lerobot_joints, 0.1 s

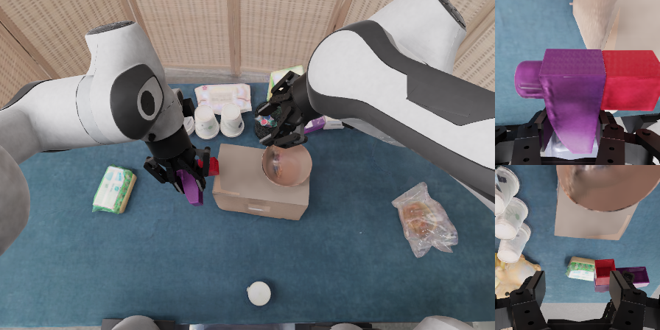R joints 56 -19 -40 -138 27 128 42, 439 -32 320, -4 57 -82, -100 -6 0, 55. L joints -11 -10 1 -141 -18 108 -50, 342 121 227, -41 -23 -88, 12 -97 20, 34. Camera 150 0 848, 36 0 -93, 4 -100 1
{"right_j1.pos": 55.8, "right_j2.pos": -19.3, "right_j3.pos": -39.7, "right_j4.pos": -138.2, "right_j5.pos": 27.4, "right_j6.pos": 128.2, "right_j7.pos": 42.1, "right_grip.pos": 65, "left_j1.pos": -11.4, "left_j2.pos": -10.4, "left_j3.pos": 1.4, "left_j4.pos": -141.1, "left_j5.pos": -18.3, "left_j6.pos": 107.9, "left_j7.pos": -50.4, "left_grip.pos": 40}

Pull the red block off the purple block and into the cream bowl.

{"right_j1.pos": 55.8, "right_j2.pos": -19.3, "right_j3.pos": -39.7, "right_j4.pos": -138.2, "right_j5.pos": 27.4, "right_j6.pos": 128.2, "right_j7.pos": 42.1, "right_grip.pos": 65, "left_j1.pos": -13.0, "left_j2.pos": -1.5, "left_j3.pos": 0.8, "left_j4.pos": -129.6, "left_j5.pos": -24.1, "left_j6.pos": 103.6, "left_j7.pos": -46.2, "left_grip.pos": 0}
